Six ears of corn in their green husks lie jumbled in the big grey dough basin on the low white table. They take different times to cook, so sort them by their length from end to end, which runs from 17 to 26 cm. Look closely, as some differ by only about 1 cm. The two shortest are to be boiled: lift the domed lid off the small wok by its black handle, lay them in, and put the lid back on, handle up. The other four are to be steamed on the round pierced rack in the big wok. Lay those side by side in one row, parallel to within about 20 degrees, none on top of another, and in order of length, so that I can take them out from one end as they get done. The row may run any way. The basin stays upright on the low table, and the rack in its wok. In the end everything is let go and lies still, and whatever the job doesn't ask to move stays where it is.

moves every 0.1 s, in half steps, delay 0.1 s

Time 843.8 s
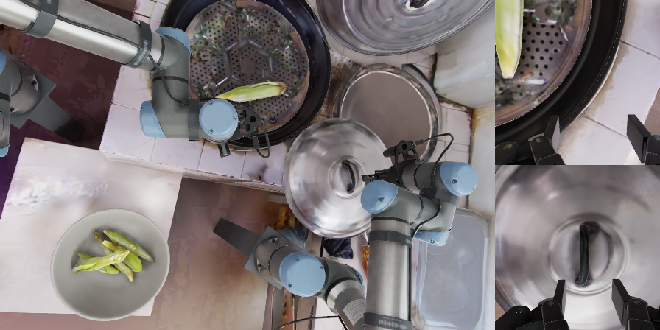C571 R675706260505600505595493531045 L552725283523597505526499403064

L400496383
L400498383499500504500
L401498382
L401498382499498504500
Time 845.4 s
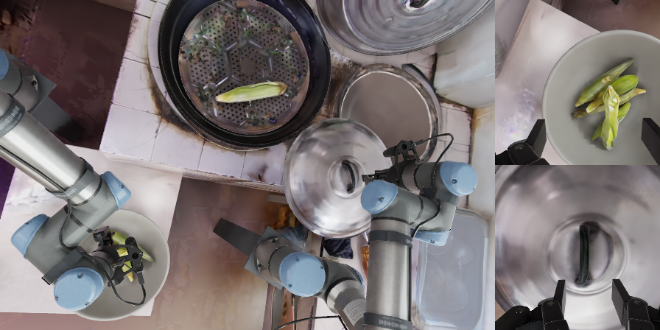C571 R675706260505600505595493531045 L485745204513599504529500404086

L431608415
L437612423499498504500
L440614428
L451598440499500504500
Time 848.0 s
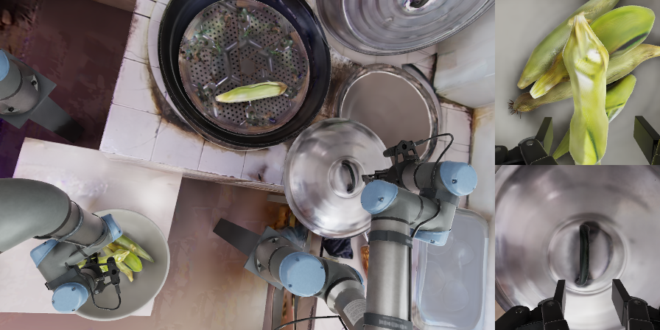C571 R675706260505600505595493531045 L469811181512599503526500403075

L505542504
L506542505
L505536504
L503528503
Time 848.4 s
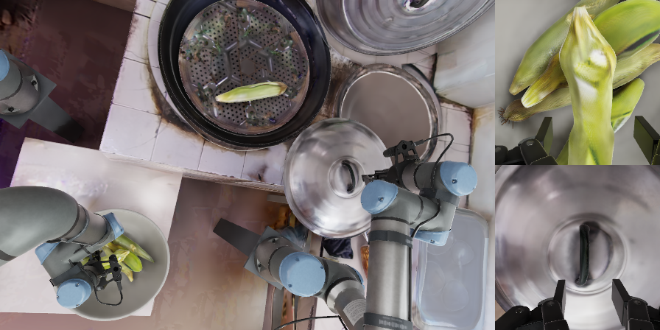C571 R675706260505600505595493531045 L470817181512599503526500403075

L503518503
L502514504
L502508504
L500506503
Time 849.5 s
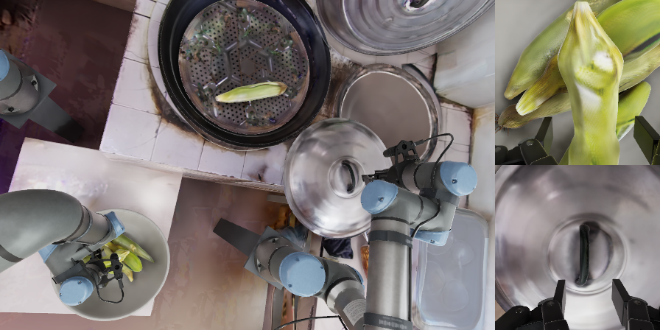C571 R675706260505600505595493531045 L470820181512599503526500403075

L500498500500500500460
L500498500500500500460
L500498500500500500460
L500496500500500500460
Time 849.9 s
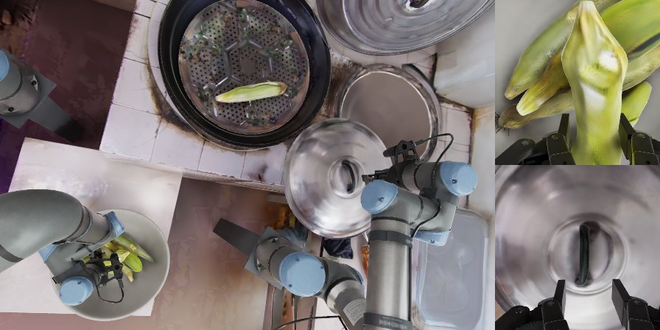C571 R675706260505600505595493531045 L470820182512599503526500403044

L500494500500500500460
L500472500500500500460
L501450498
L501422498
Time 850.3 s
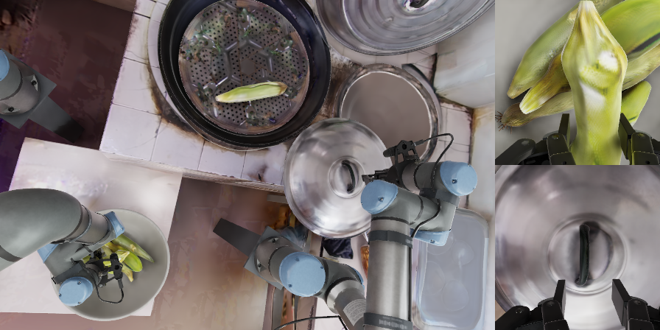C571 R675706260505600505595493531045 L470818182511599503526500403044

L501408498
L505382504
L508366509
L516376519
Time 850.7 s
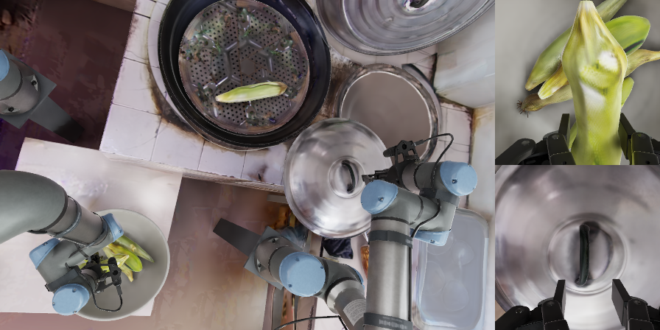C571 R675706260505600505595493531045 L470800182511599503526500403044

L518400526
L513448519
L505476507
hold
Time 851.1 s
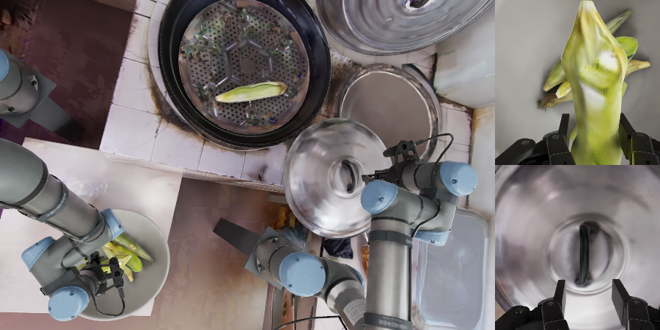C571 R675706260505600505595493531045 L473784186512599503526500403044

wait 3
L508472515
L518444531500500503490
L531404556
L537386565499502504490
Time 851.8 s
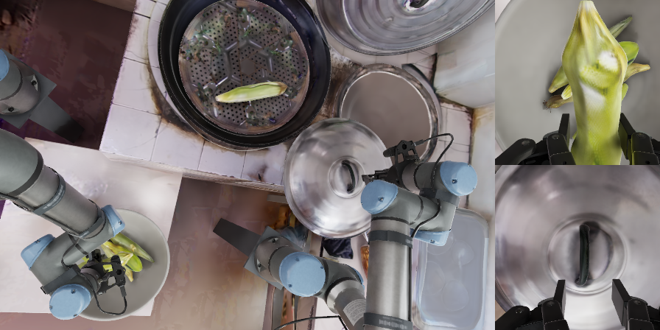C571 R675706260505600505595493531045 L475778189511599503526500403044

L542374580
L545374583498502506490
L549382591
L552386594498502506490
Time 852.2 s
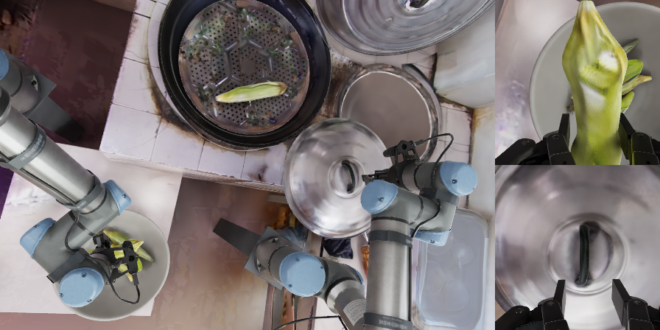C571 R675706260505600505595493531045 L483756203508600502525500403044

L555398605
L559404610499502504490
R469504505500496503500 L564420620500500506490
R438506511 L567428622499502507490
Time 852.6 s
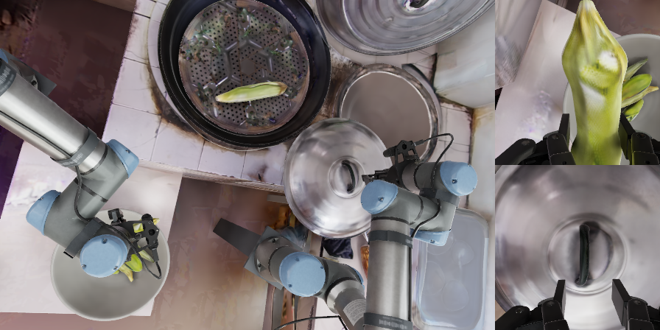C571 R674706260505600505595494531045 L494735225505600501524500403044

R391510517499492502500 L569444629498502506490
R370512521499492502500 L570452630499502504490
R353514522499488502500 L571468636499500504490
R354516520500488503500 L574476636499500504490
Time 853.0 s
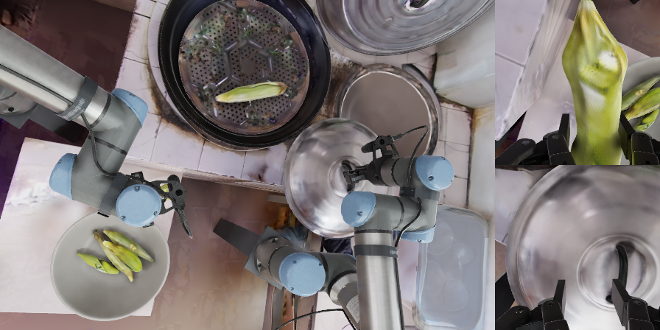C571 R652708264503600504593495536045 L507726249501600501523501403044

R350516519499488502500 L575488637499502504490
R350516517499490502500 L575494637499502504490
R348514512497490503500 L577498638499502504490
R350514509500488503500 L577500638498500506490
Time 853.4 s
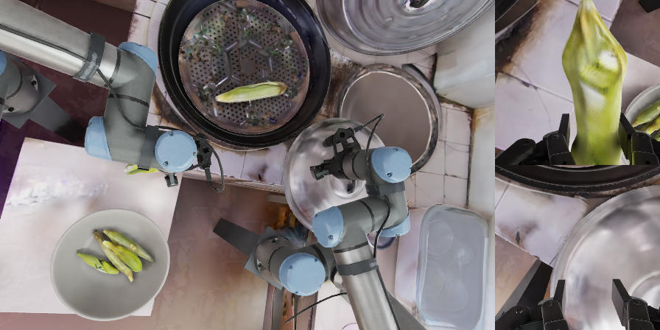C571 R625710267502600504590497543045 L521724274499600500522500402044

R350516504500488503500 L575502637
R349516498499488502500 L575500637499500504490
R351516481497490503500 L575500637499502504490
R353516467497490503500 L575500640
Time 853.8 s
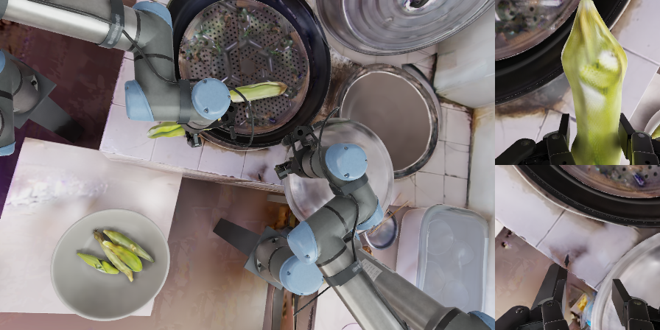C571 R601713267500600504587498549045 L533724296496600499522500402044

R358516445500490503500 L575502640499502504490
R365516433499488502500 L575502640499502504490
R370514421500488503540 L577502638499502507490
R371514420500488503540 L575502637
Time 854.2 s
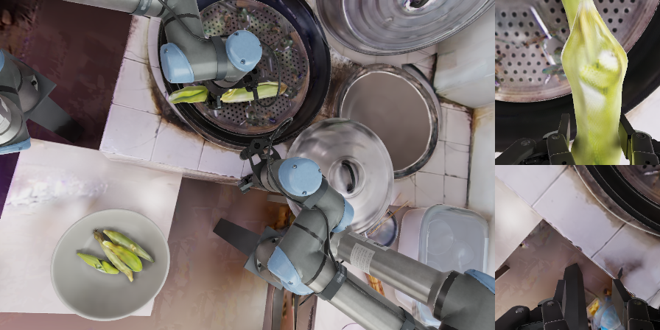C571 R572716256498600503583500556046 L549724324493600498520500402044

R374516414500490503540 L574502639499500504490
R377516414499490502528 L574502639499500504490
R379516411499490502515 L575502640498502506490
R378514409499488502500 L577502638498502506490
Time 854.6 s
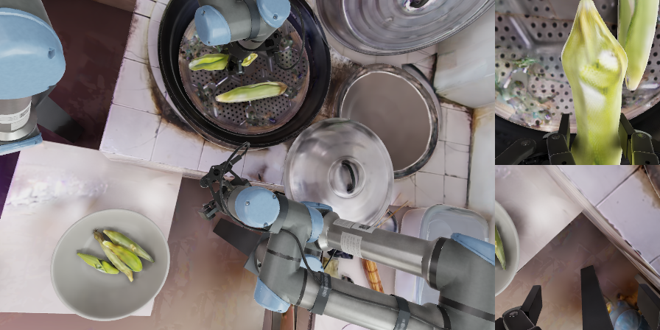C571 R549718240496600503579501561087 L563724349490599498520500402044

R379516408500488503500 L574506639
R380520409500488503500 L574508639499500504490
R382530410500490503500 L567540628
R382536410500490503500 L564568620500502506490
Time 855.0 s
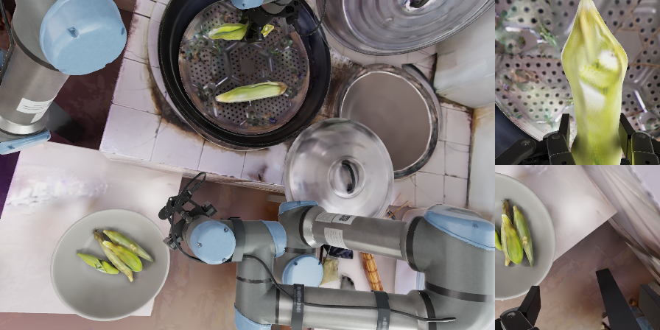C571 R530721225494600502575503566087 L575725371488599497519499402044

R386548411500488503500 L540598579
R388556413500488503500 L527602549
R392570417500488503500 L507588514
R394576421500488503500 L502566507
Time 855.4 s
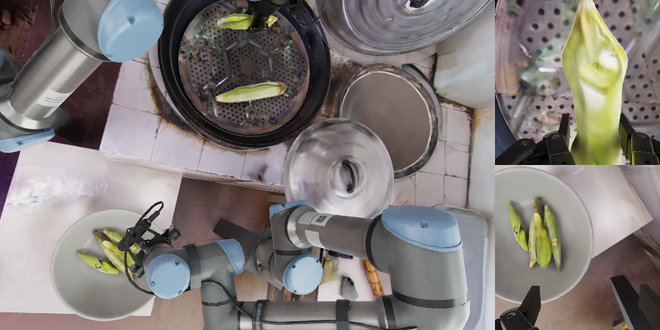C571 R509730209492600502570504571087 L582741385486599497519500402044

R403588426500488503500 L497546500
R406596428500488503500 L499544502
R414608432502488501500 L497536500
R417612437502488501500 L497530500
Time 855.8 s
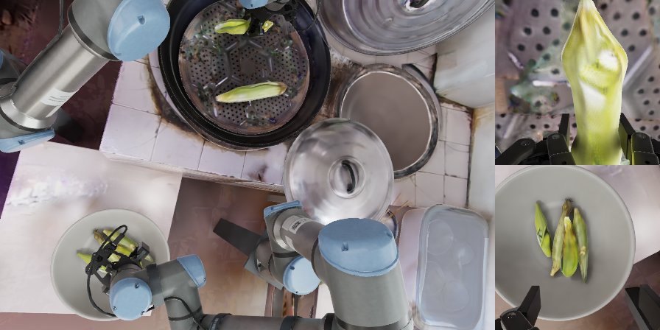C571 R491746195490600501564505577087 L583749385486599497519500402044

R426620442502488501500 L497518500499500502514
R430624446500488503500 L499514502499500502514
R435626450500488503500 L499506502499500502514
R436626451500490503500 L499502502500500500511
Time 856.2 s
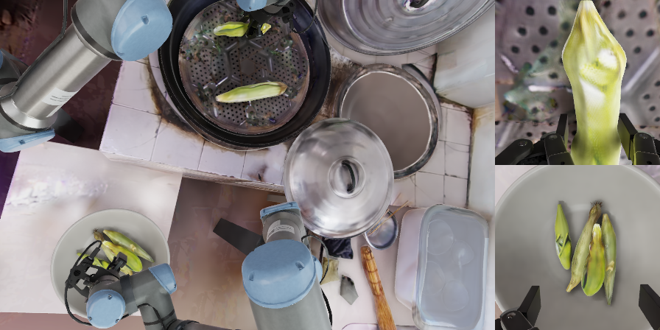C571 R476771183489599501557506582087 L582752385485599497519499402058

R447606460502492501500 L500472500
R458588467502494501500 L500442500
R477548483 L497398497
R491522492 L493376496501498498500
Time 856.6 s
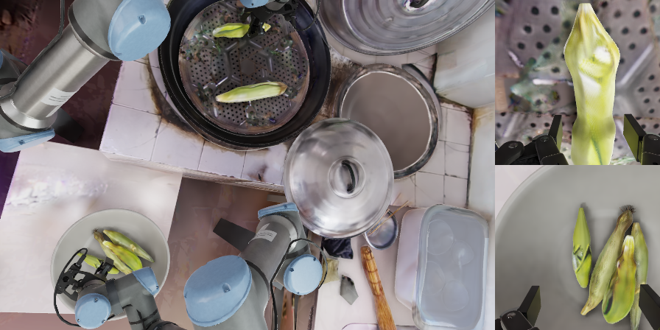C571 R468786177488599501554506584087 L582746385485599496519499402058

L476364485502498494500
L460366476503496490500
L436384461503496484500
L422400452504494483500
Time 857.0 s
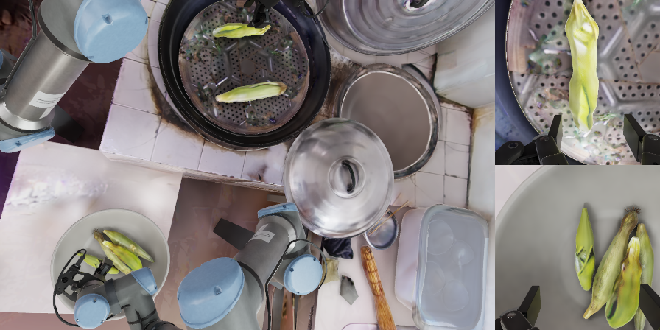C571 R467788177488599501554506584087 L576720381491600498520500402058

L424428454504496483500
L434446460504496485500
L463474479501498493500
L482488490
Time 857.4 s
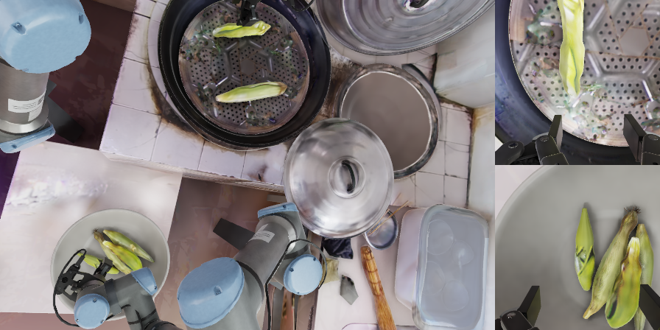C571 R467788177488599501554506584087 L564710374500600500523500403058

L500500500
hold
hold
R496530505497498503465
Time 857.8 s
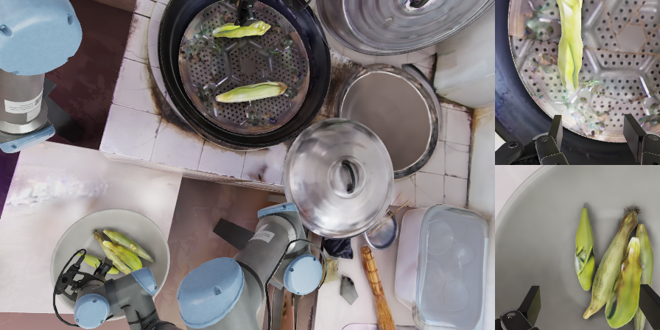C571 R467788177488599501554506584087 L564709374500600500523500403058

R492558506493498505465
R487600512489498507467
R484618515486498507484
R484626513488498505500
